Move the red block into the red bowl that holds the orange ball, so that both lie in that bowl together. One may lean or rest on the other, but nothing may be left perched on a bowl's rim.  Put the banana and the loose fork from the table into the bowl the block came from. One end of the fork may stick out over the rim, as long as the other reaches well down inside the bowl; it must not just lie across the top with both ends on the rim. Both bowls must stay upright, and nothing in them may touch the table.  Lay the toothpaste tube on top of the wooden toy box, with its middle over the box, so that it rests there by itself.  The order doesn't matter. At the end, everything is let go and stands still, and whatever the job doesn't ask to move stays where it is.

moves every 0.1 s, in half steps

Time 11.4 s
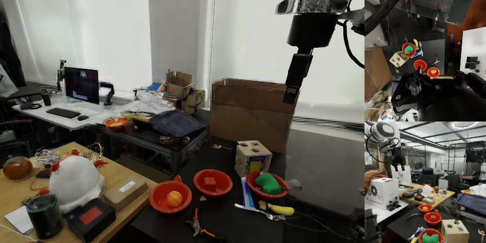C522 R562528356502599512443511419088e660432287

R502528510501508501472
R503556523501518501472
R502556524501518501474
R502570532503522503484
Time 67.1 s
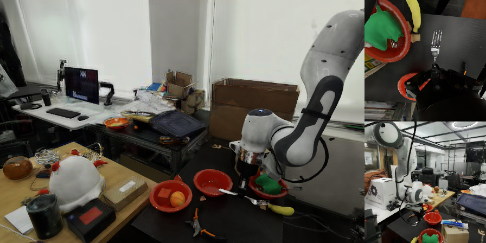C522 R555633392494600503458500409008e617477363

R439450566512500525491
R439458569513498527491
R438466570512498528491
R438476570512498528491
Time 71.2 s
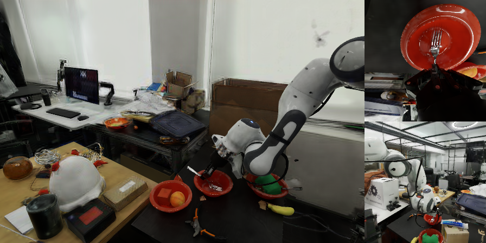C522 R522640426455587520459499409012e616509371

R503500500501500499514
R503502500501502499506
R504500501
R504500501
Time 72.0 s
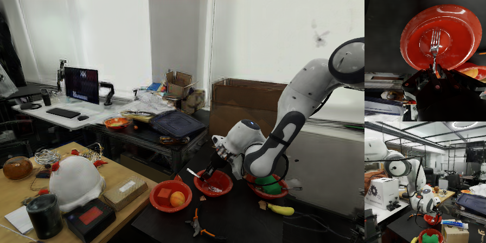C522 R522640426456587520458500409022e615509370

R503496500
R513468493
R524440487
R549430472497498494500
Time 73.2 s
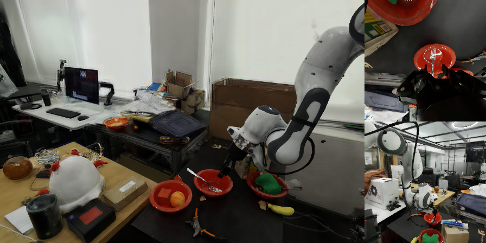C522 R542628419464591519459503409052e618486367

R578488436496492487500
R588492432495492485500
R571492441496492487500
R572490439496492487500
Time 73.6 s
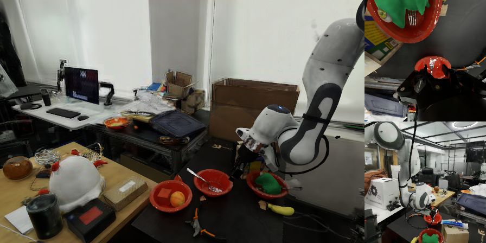C522 R552628413470594518460505408053e618480365

R575490436496492487500
R585490432497490486500
R567492439497492489500
R570492436496492487500
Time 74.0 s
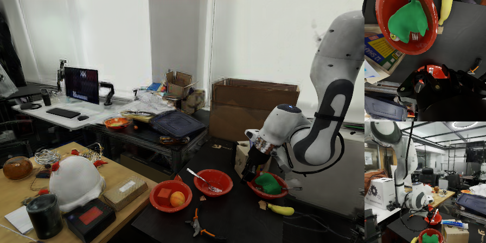C522 R564627408476596517462506408053e617475361

R572492434496490487500
R584494431494490486500
R567494439494490489500
R568498438496490487500
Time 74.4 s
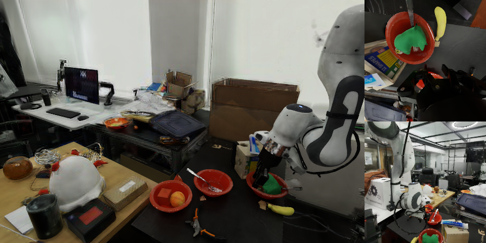C522 R574627402481597515463507407053e616471358

R572500436496488487500e488474475
R582504429497488486500
R563502438496490490500
R565506435494490489500e488484480
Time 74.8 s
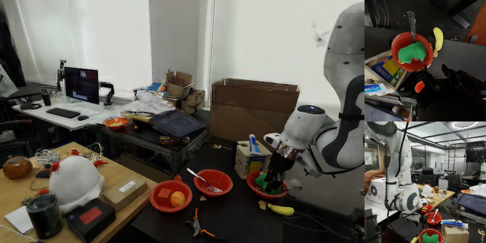C522 R585628397487598515465509407053e613469355

R564508437494490489500
R568510438494490489500
R564510442494490489500
R546508452494490492500
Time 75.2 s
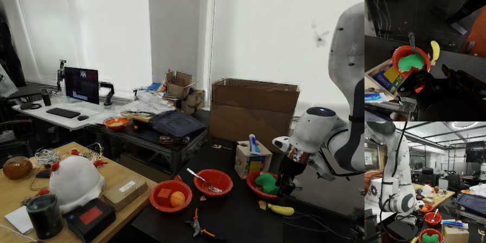C522 R594629391491599513467510406053e611469353

R537508458496490493500
R532508461496490493500
R530510463496490493500
R528512463496490493500
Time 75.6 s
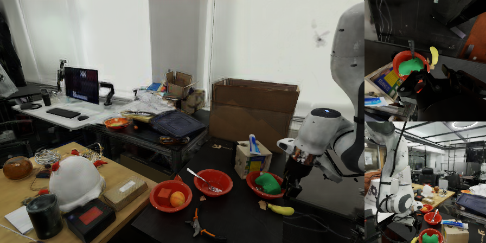C522 R598629389494599513467510406053e610468352

R525512466496490496500
R525512466496490496500
R525514466496492496500
R525516466496492496500
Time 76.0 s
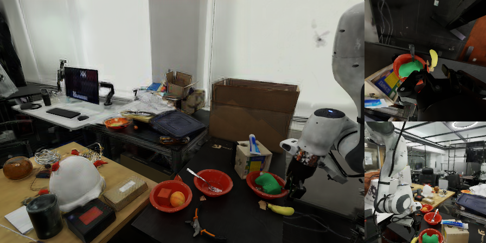C522 R600629388495599513468511406053e609468350

R519518469496490496500
R514518471496490496500e502508507
R511518474494490497500e504508510
R508518474494492497500
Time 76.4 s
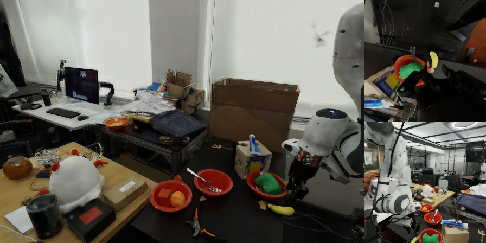C522 R602629387496599514468512406053e608468350

R505518472493492499500
R505518472493492499500
R504516473494492500500
R503512483496494499500
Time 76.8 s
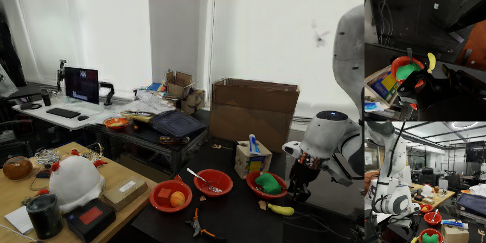C522 R603631384497599512471510405053e608469350

R503508491
hold
hold
R499498504
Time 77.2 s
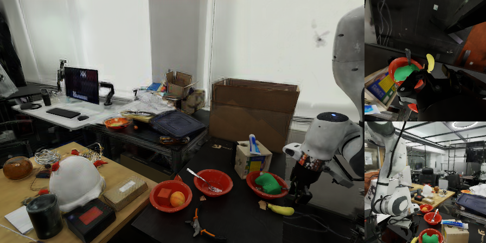C522 R603631383497599511472509404053e608469351

R497498503
R496498504
R496498504
R496498504
R497498503
hold
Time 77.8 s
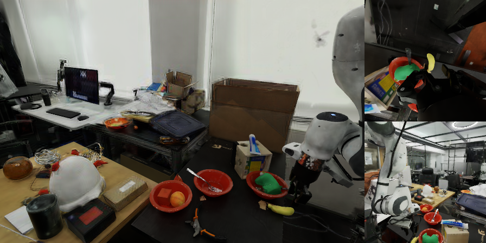C522 R603631384497599511472510404053e608470351

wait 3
R496528501500502500500
R494552503499504501500
R493558504
R494568506
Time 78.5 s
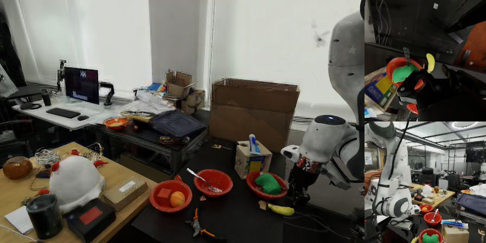C522 R602635384497599510472509404053e606473352

R497568509
R496564510503506500500
R496552510503506500500
R497546509e483548512
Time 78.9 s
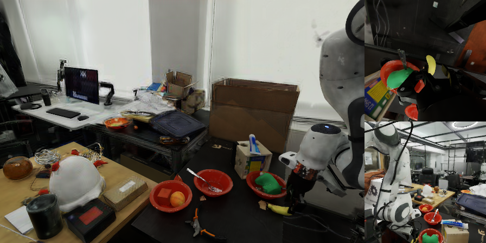C522 R602642384497599510471508405053e604480355

R497540509e487540510
R499534507
R502532507
R503530508
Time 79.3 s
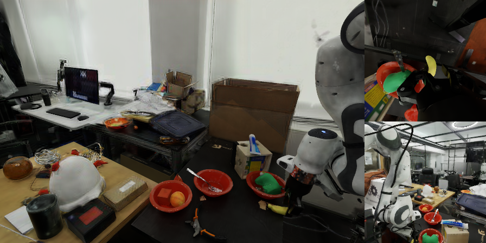C522 R601646385497599510470509405053e603484356

R503530508
R503528508
R503524506
R503518506
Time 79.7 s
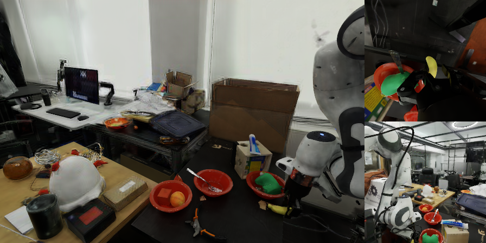C522 R601648385497599510470509405053e602486356

R503514506
R503510506
R504510504
R504510504
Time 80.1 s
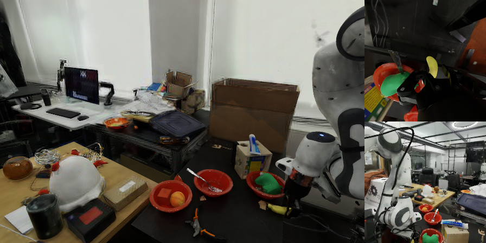C522 R601649386497599510470509405053e602487357

R504510501
R503508500
R501504501
hold
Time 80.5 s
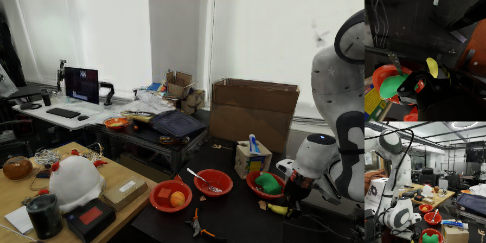C522 R602650386497599511470509405053e601488357

hold
hold
hold
hold
hold
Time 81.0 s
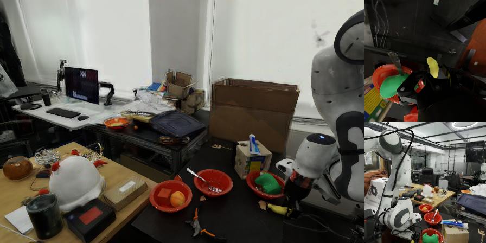C522 R601650386497599511470510405053e601488357

R501498499500500500460
R501498499500500500460
R501498499500500500460
R501498499500500500460
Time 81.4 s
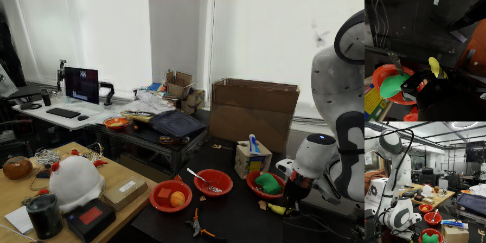C522 R601650386497599511470510405029e601488357

R501498499500500500469
R501498499500500500472
R501498499500500500472
R501498499500500500472
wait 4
R501484499
R501472501
R501458501
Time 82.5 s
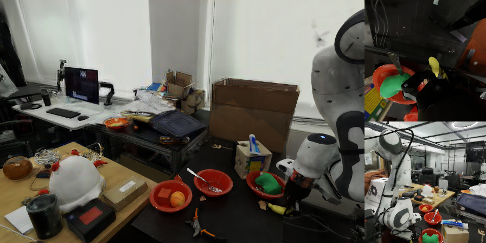C522 R601649386496599511470509405027e602488357

R501446501
R503440500
R503438497
R506432497
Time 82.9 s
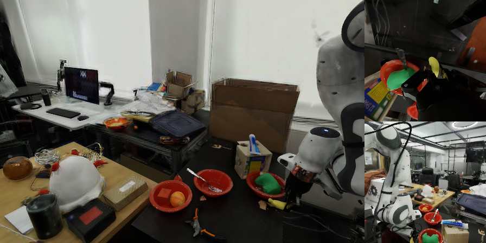C522 R601644386495599512469510405027e603483356

R507426496
R510440496
R511456497
R511472497
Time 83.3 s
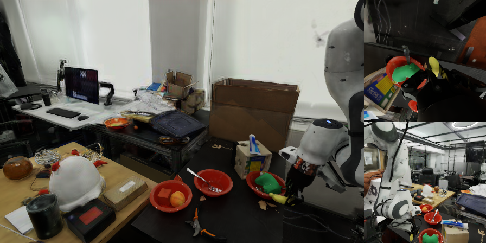C522 R600637386494599512469510405027e606475353

R511484497497498494490
R511490497497498494490
R510492498
R507492501
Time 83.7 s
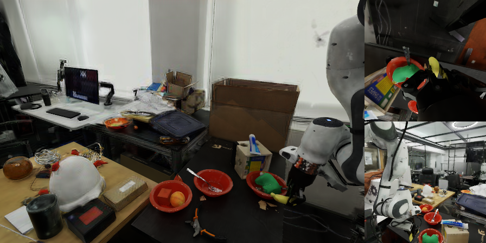C522 R601636385496599511470510405027e607474353

R503492503
R501494501
hold
R497500497
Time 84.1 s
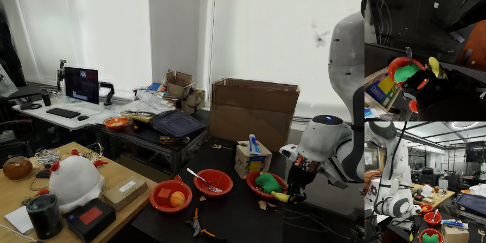C522 R602634386497599511471510405027e608472353

R497504497
R497504497
R496504499
R496504499
R496504499
hold
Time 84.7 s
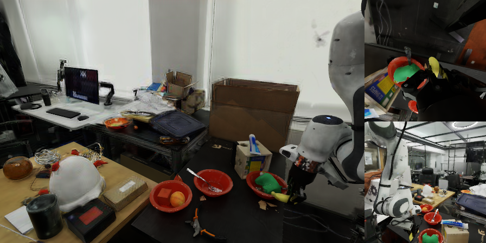C522 R601634386497599511470509405027e608472353

hold
hold
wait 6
R473496513500496500490
R448488525500494500490
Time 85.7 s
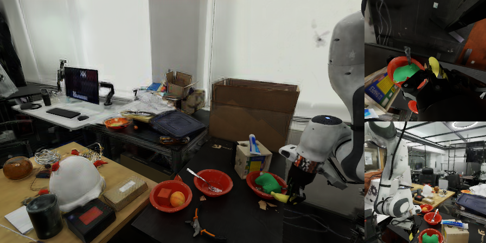C522 R600635386497599511471509405027e608472353

R448486525501494501490
R436478535501492501490
R431474539501490501490
R420472542500488500490
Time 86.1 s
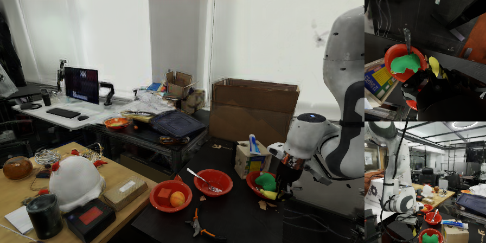C522 R590634390496599511475509404027e610471354

R440474536500492500490
R438478538501490501490
R436482538501490501490
R424486538500486500490
